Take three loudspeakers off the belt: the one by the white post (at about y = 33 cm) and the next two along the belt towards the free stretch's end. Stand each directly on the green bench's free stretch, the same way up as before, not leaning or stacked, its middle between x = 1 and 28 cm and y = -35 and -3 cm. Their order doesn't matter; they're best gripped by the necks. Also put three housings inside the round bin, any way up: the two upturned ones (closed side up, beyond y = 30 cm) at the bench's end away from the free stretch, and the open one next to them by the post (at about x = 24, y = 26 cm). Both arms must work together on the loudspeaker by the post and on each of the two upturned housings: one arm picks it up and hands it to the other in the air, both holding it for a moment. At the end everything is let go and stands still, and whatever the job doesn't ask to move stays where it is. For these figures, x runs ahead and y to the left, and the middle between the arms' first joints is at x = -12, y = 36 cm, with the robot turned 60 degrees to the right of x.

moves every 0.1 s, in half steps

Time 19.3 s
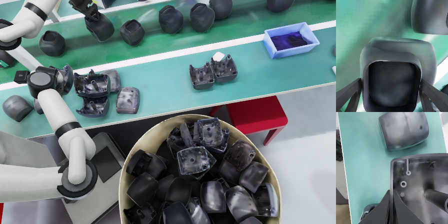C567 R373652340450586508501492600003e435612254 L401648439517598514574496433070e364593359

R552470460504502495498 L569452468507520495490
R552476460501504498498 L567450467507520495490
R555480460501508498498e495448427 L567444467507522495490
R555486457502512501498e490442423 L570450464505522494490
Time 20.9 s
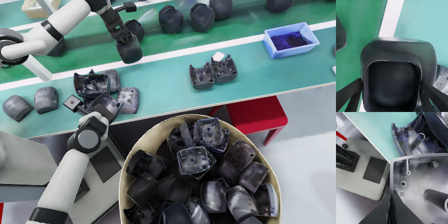C567 R417655308448579532558506582003e420587210 L441650401525597494540485410070e378593344

R554524471494528508498 L545518447491514495490
R549534467491528508498 L545520447491514495490e518528484
R549540465490528510498 L542526444491512495490
R544542464488528511498 L528506468495508496490
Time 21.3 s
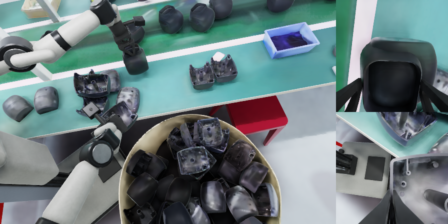C567 R428661302450579537571513569003e418587207 L447658391524596486533478408070e380598342

R546542465487528510498 L520486488499504494490
R542544467488526508498 L513474503502502494490
R543544468488526508498 L510476503
R540546466487524510498 L510476503
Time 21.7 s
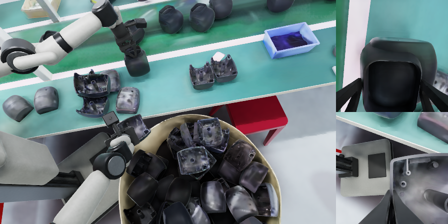C567 R437670295453579539582523553003e419589207 L448658390524596485532477408070e381599342

R541548468485524509498 L509478502
R538548472488524508498 L507478503
R534546476488522508498 L506482502
R534548473487520507498 L506492499
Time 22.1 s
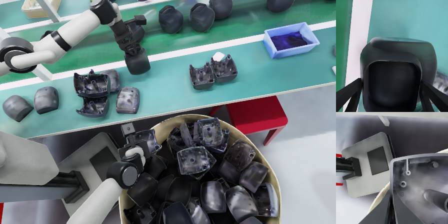C567 R446680287455581538588532535003e421592208 L449656391526596486532478408070e381598341

R534548476488520508498
R536548477488520508498
R536548477487520507498
R531544481489518507498
